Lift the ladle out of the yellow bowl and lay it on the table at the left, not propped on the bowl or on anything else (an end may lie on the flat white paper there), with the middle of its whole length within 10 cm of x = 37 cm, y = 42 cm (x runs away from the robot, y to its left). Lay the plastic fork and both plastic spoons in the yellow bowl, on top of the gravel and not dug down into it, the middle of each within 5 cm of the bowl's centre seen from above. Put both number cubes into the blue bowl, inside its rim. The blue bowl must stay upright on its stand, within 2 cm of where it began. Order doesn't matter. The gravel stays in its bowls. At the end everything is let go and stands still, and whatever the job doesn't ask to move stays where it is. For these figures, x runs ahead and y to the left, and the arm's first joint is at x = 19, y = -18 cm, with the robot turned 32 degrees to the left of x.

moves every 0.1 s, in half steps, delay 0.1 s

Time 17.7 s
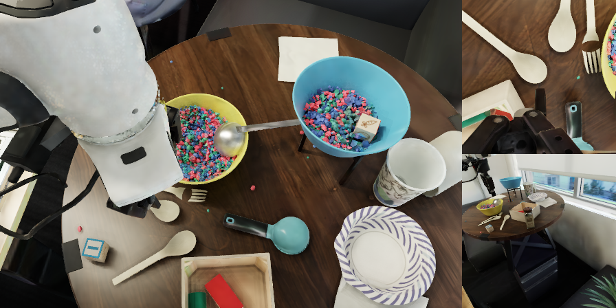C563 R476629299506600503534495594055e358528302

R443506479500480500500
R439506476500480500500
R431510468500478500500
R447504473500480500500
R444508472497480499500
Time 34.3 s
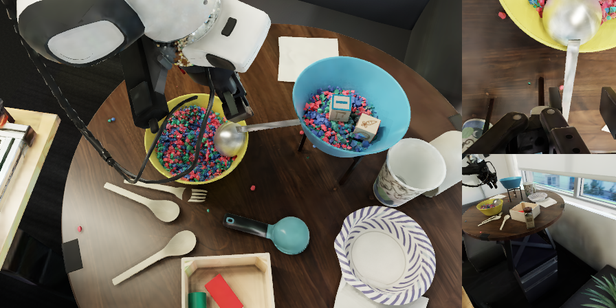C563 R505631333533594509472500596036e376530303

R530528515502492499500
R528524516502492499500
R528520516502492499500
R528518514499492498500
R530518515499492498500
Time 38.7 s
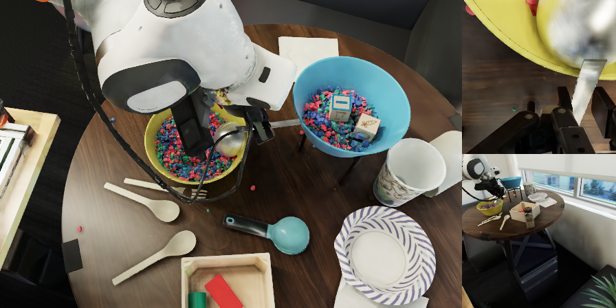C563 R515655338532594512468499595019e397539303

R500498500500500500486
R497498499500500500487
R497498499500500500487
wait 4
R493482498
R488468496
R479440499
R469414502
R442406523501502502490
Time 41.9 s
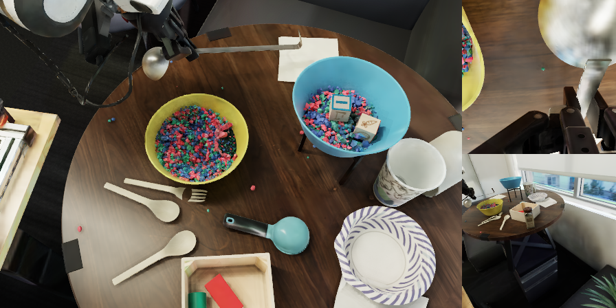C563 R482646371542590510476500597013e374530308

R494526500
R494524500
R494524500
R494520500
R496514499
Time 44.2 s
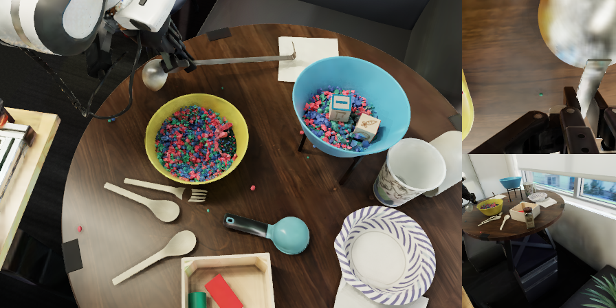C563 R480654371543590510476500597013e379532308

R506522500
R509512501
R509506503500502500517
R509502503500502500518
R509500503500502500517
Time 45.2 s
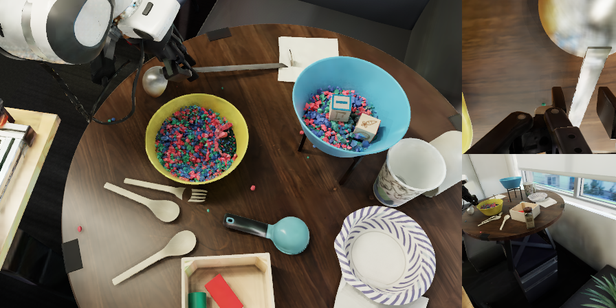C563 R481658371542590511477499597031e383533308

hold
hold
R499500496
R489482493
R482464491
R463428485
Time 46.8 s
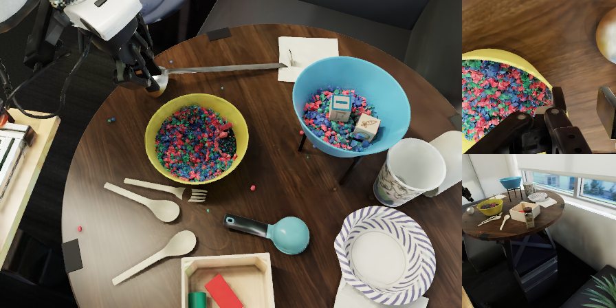C563 R467641352530595500500500600031e354528304

R437502403502524520500
R437500403505526522500
R439500404505524522500
R441502404507526521500
R442502405506524519500
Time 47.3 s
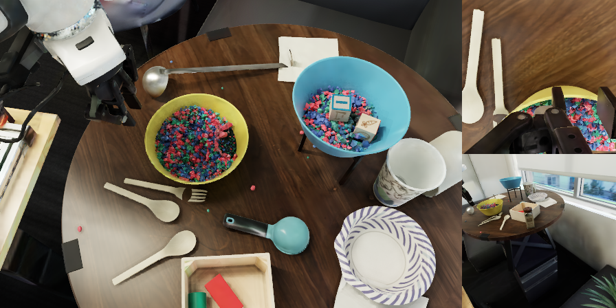C563 R459642334516599496521500598031e347528301

R444504411508524518500
R451504434507516515500
R459514450508512510500
R463522464507508508500
R467528469507506508500
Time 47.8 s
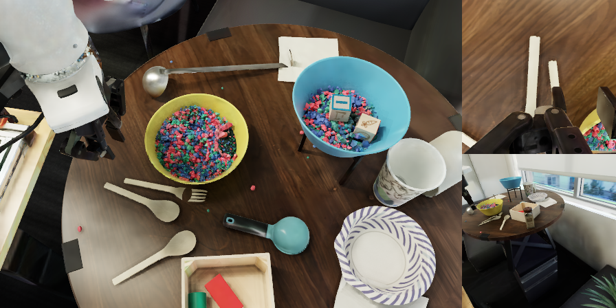C563 R453644321506600496535501594031e343529299

R470526472506506506500
R475522476506504506500
R479520480508502504500
R482520483508502504500
R482520485508502504500
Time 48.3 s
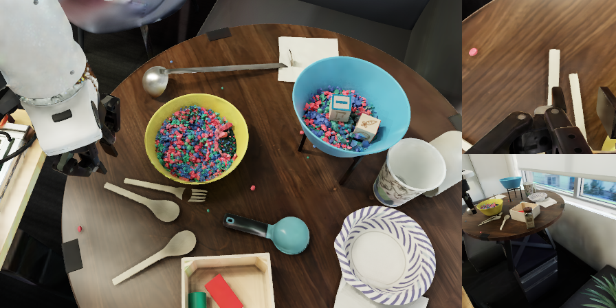C563 R450647316502600497539502592031e344529299

R484520484507502502500
R487520485507500502500
R491516490507500502500
R494512494506498500500
R495510497506498500500
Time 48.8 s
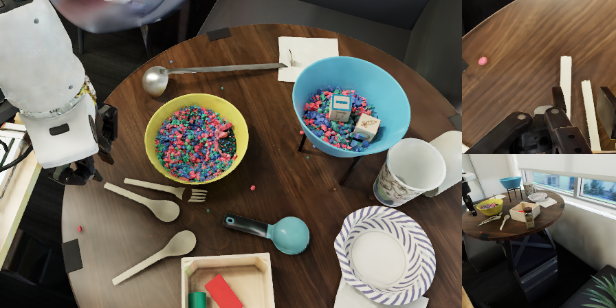C563 R448649314500600498541502591031e344529299

R495508497506498498500
R495508497506498498500
R495508497506498498500
R497506497
R499504498
hold
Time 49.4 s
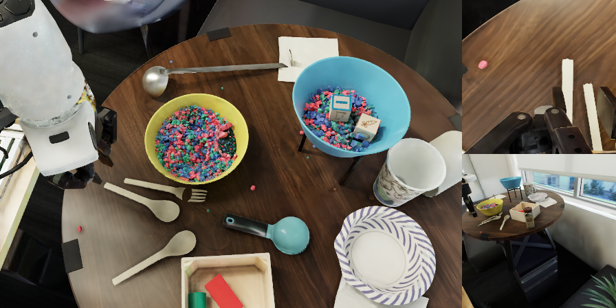C563 R448650314500600500541500591031e344529299

hold
R499496503
R498496501
R498496501
hold
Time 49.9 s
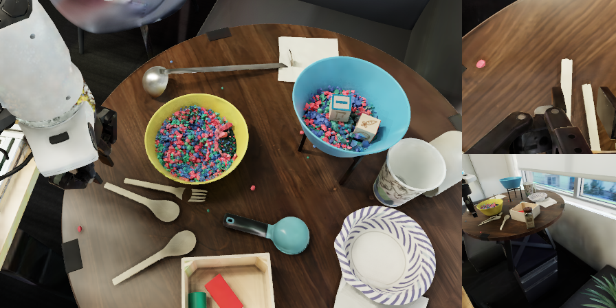C563 R448651314501600500540499591031e344529300

hold
hold
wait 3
R499518498
R497536499
R499554498
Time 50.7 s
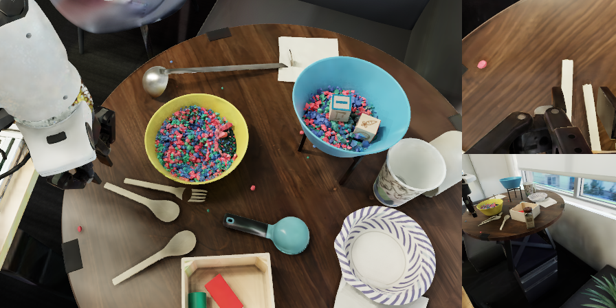C563 R448651314501600500540499591031e343529300

R499570498
R504570499
R504566501
R507554502
R509544501
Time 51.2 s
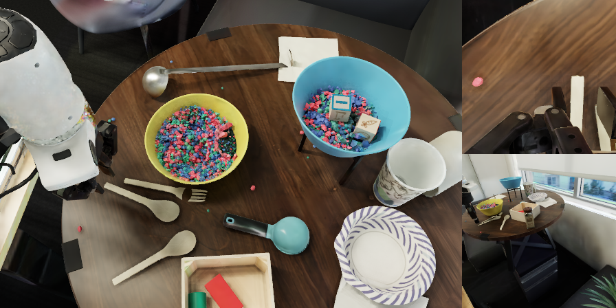C563 R446660313502600500541499591031e349528300

R509534501
R509526501
R509522501
R507518502
R507516502
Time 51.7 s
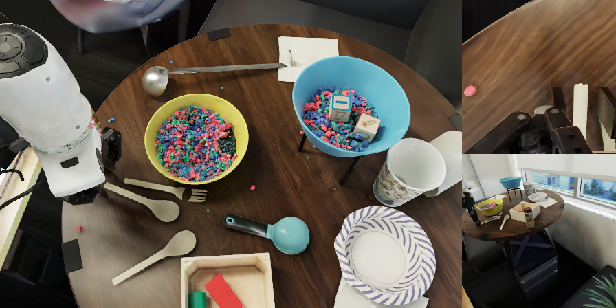C563 R447665313501600501541499591031e353528300

R506512500
R506512500498498501469
R506510500498500501469
R506510500498498501473
R506508500499500503482
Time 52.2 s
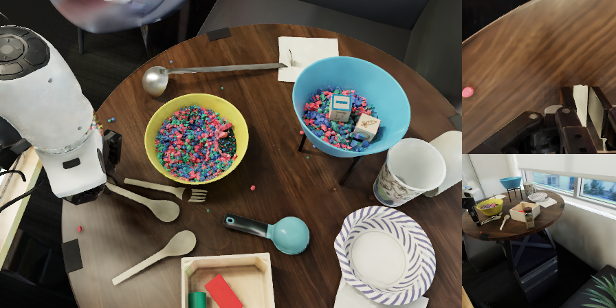C563 R447666314501600501541499591014e354528301

R504506499499500503491
R504506499499500503491
R504506499499500503491
R501506497
R499506498
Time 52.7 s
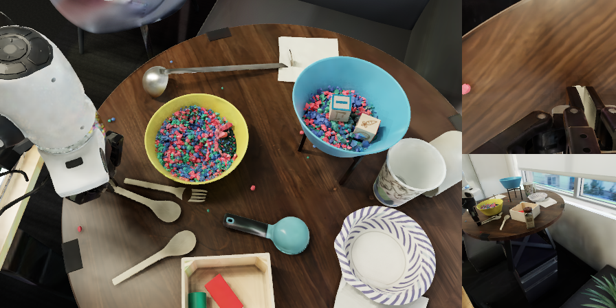C563 R448666314502600501540499592009e355528301

R497506499
R496506499
R495486497
R495468497
R493424498
R493380498
R506350513501512502491
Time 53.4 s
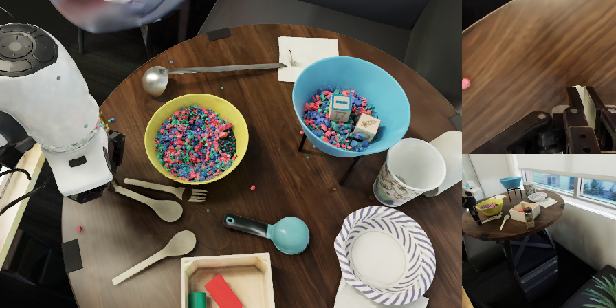C563 R448664314500600500540500592009e355528301

R515336527503522501491
R528372548503536503491
R536416566506546506491
R543458581509552510491
R549482585510554511491
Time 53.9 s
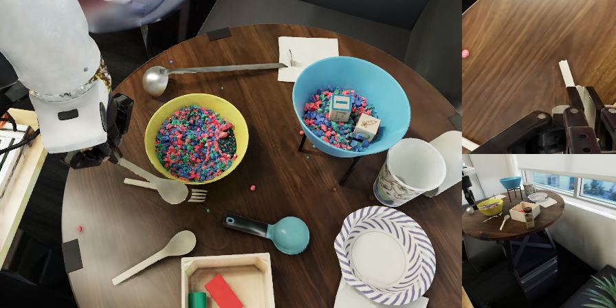C563 R455643319501600500554500584009e348529301

R556494583511556513491
R561494583513556515491
R560492579513554513491
R551488574512548511491
R542484564511540509491
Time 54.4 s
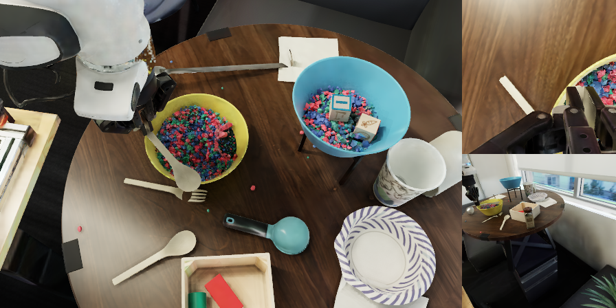C563 R466644332498600505579499562009e362528303

R524482547509528508491
R517478541509524508491
R514478535508522506491
R511476534508520506491
R509476533506518506491
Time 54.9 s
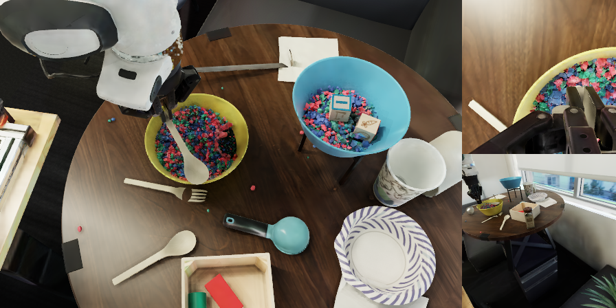C563 R473645338497600509588499548009e371529304

R506476530506516504491
R504476530506516504491
R503476528506514504491
R503476528506514504491
R500476525506510504491
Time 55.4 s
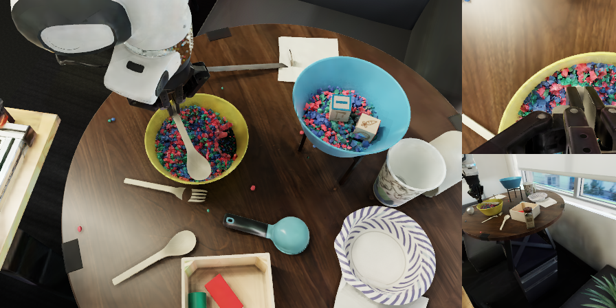C563 R476645341497599510591499540009e374530304

R496476520506508504491
R493476517506506504491
R490476516505504503491
R488474514505504503491
R488474514505504503491
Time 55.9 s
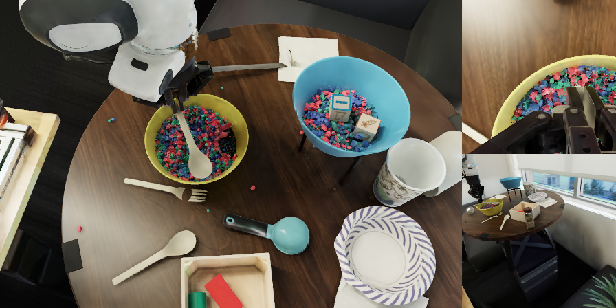C563 R477646342497599511593499538009e375530304

R489476510
R489480506
R490484501
R491492499
R493498498
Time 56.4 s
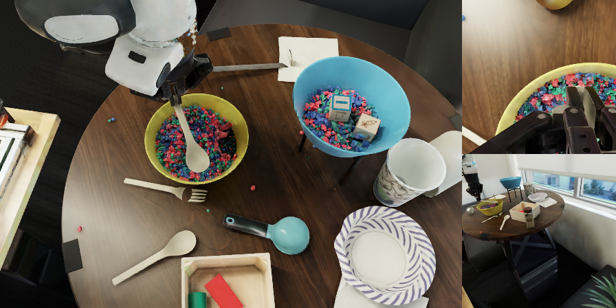C563 R476643344496599513593499536009e374530304

R495502497
R496506499
R496506499
R497506499
hold
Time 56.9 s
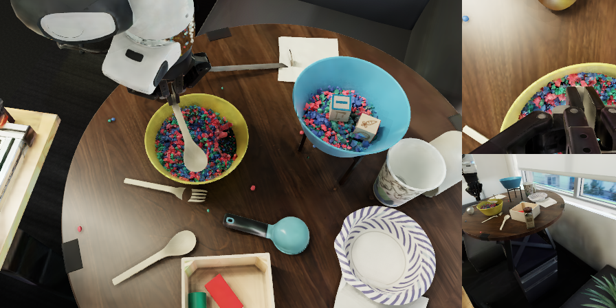C563 R476642344495599513593500536009e373530304

hold
hold
hold
hold
hold
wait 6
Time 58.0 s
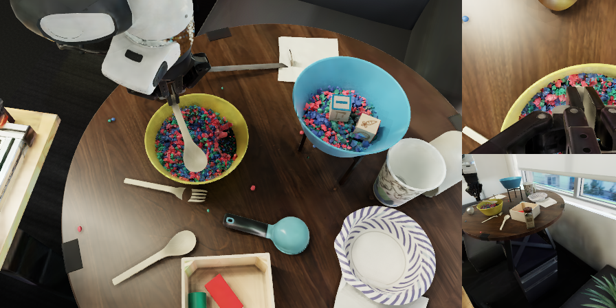C563 R476642344496599513593500536009e373530304

hold
R503514497
R507526496
R507536496
R510544497
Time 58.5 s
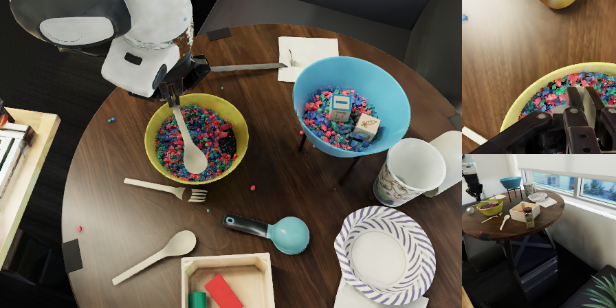C563 R476644344496599513593499536009e374530304

R510544499
R511542501
R511530501
R509520501
R509512501499496503514
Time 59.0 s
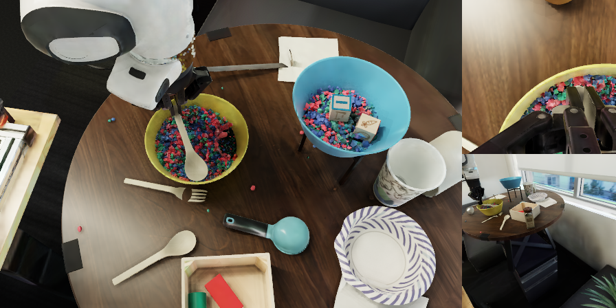C563 R476649343496599513594499535009e376531304

R508508499498496501511
R508508499498496501511
R508508499
R508508499
R508506499
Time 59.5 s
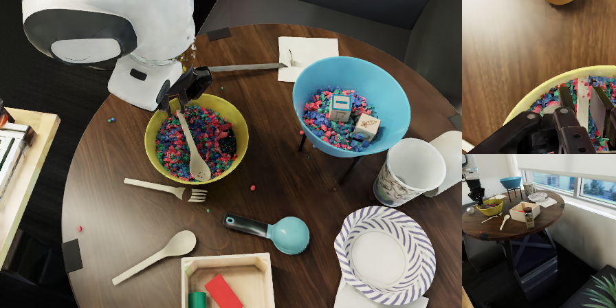C563 R476650343496599513593499536021e377531304

R509502501
R509500501
R504498501
hold
hold
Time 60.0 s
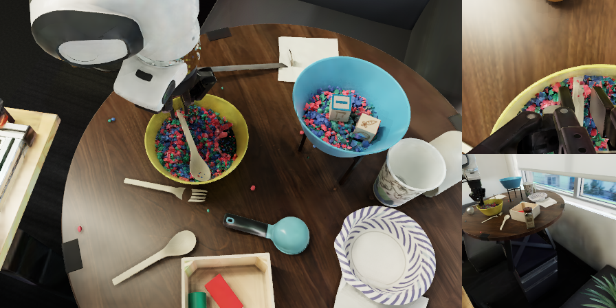C563 R477651343496599512593499536021e378531304

R497480497
R494464496500498500500
R484446484496486499509
R467434471491472499509
R455440458489462497506
R444452451485456494500
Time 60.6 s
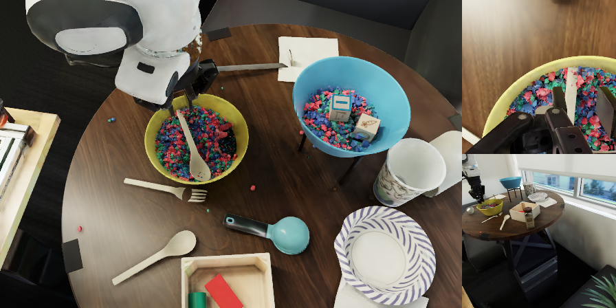C563 R478646342497599510590498543030e376531304

R438472445485454492500
R430490441485452492500
R428498440485452492500
R430500441486452490500
R435500443487452485500
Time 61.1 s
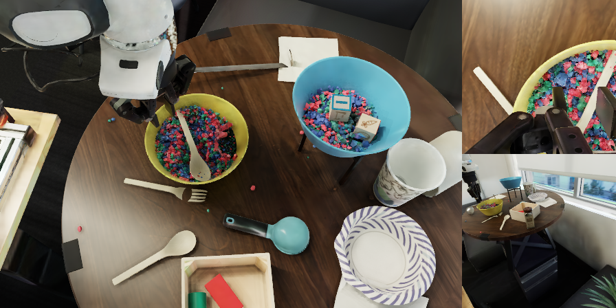C563 R471642334499600501574500568030e366529304

R440500444488450483500
R440502444490450482500
R439504442490450482500
R439508442492452482500
R440510446492454482500
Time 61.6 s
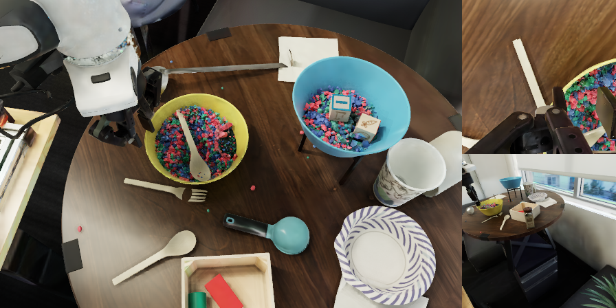C563 R465643326507600496552500585030e355528303

R450510457495466485500
R458516468496474487500
R465518476496480489500
R470522480497484490500
R475522483499486492500
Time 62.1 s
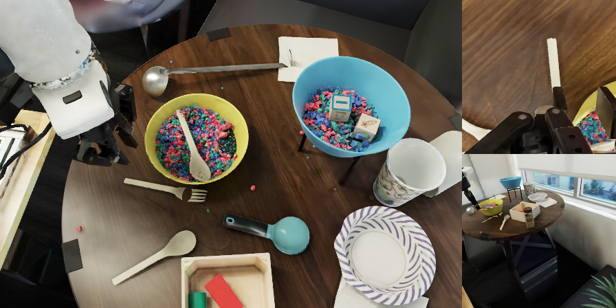C563 R459645320515599495533500594030e345529301

R478520484500488494500
R480518483500490494500
R480516483498490494500
R480516485498490494500
R481512487498492494500
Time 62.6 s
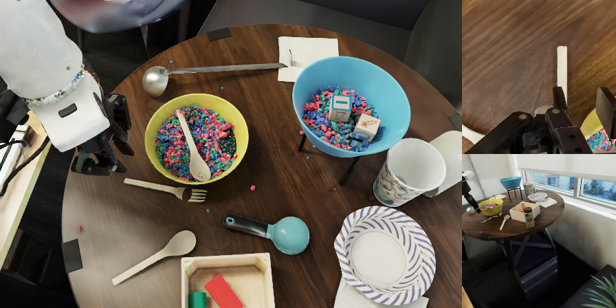C563 R457649318518598496526500597030e344529300

R484506489498494494500
R486502490
R487498492
R487498492
R487498492
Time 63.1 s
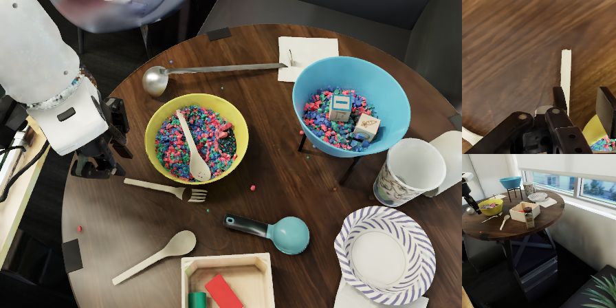C563 R456651317518598495524500597030e344529300

R487498494
R492498494
R494498496
hold
hold
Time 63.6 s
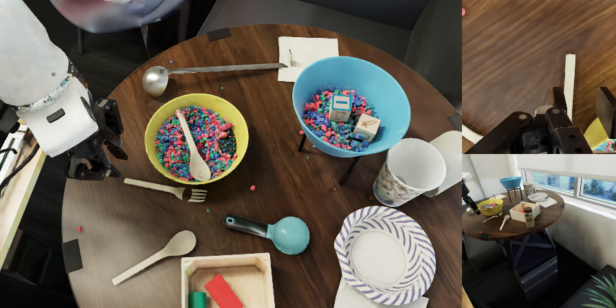C563 R454650316520598495523500597030e341529300

hold
R504502501
R504502501
R504502501
R504502501
R504502501
R504502501
R504502501
R508518499
R512534498
R514554498
R515568499501498502500
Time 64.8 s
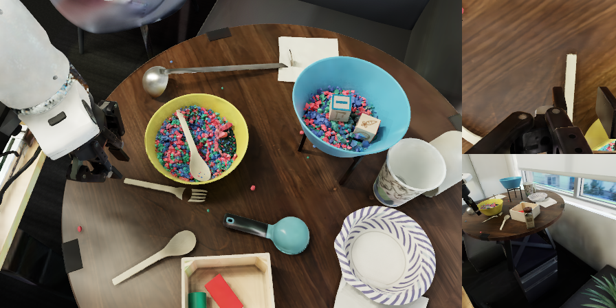C563 R455651316521598496523500597030e342529300

R513568500
R509562501
R507550502
R505538503
R504526505
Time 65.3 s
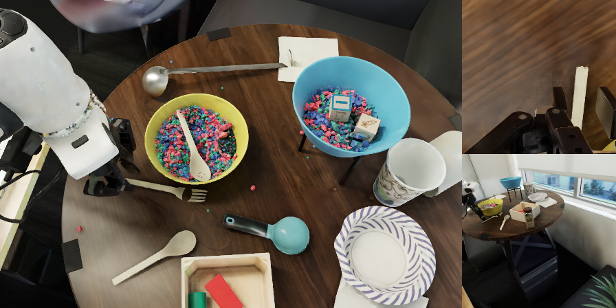C563 R457663315520598497521499598030e355528301

R504516505
R504510505
R504508505
R504506507
R502504508
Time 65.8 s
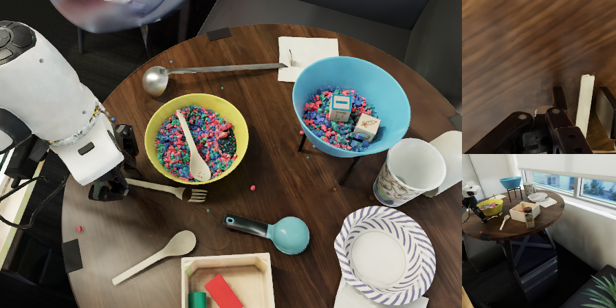C563 R458666315520598497520499598030e360528301

R501504508500506500470
R500504506500506500470
R498504507500506500474
R497504505500506500483
R497504505499506503492
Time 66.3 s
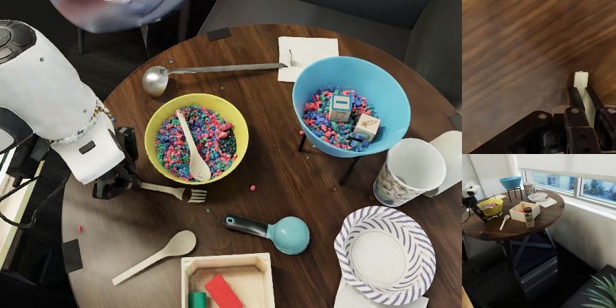C563 R458666315521598497520499598008e360528302

R497504505499504503492
R497504503499502503492
R497504503
R496504501
R496504501
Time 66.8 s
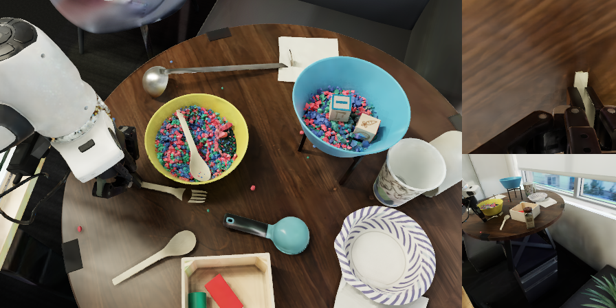C563 R459666316521598496522499598008e360528302

R496504499
R492490490
R491474480
R489440459
R485404442
R493364454503502497492
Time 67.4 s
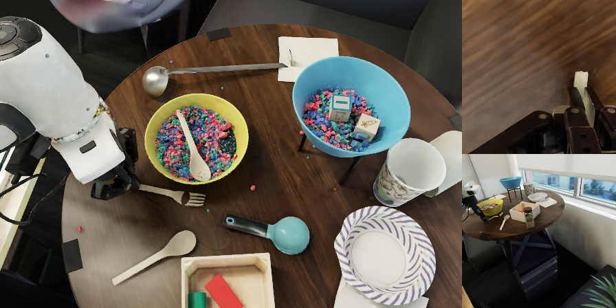C563 R458665313518598494523501597008e358528302

R497334478504504494492
R509356520504518494492
R517388551505528496492
R525434570506540498492
R532468578506546500492
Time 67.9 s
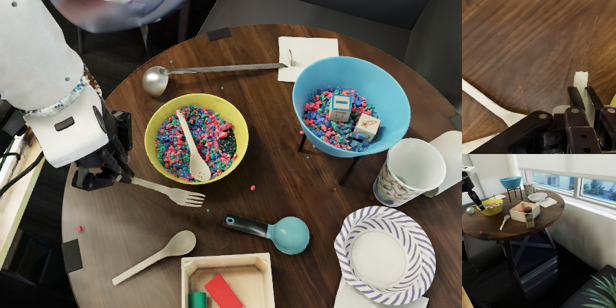C563 R460644310518598491534502594008e344529301

R540486577507550502492
R546494571507552502492
R551496567507554502492
R553494567507554502492
R555492564505554503492
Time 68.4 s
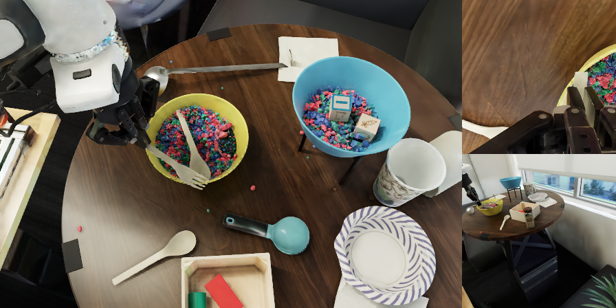C563 R465643323515598488559501581008e351528305

R555490564505552503492
R553488558504550501492
R548488551503544501492
R541488541503536501492
R530488526503524501492
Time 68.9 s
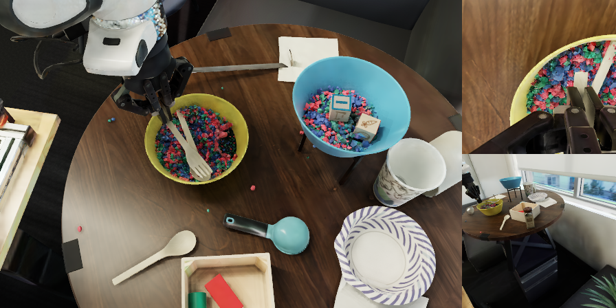C563 R474644337509599487583500556008e366529306

R526486521502520499492
R522484516500518500492
R520482515500516500492
R518482515500514500492
R518482515500514500492
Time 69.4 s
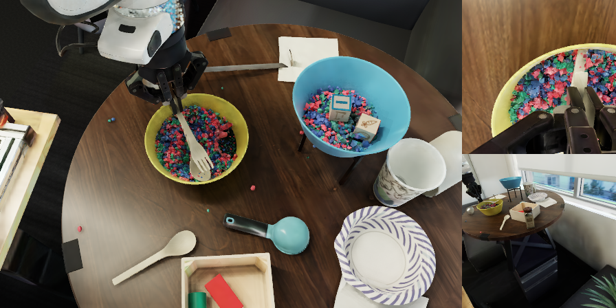C563 R477645341507599487590500545008e373530306

R517484513500514500492
R516484516500512500492
R512484511499508498492
R508482506
R505482503
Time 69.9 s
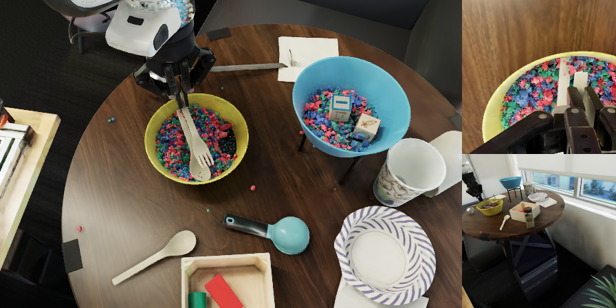C563 R480645344505599487593500538008e377531306

R504480499
R502480499
R501480497
R501482497
R499486498
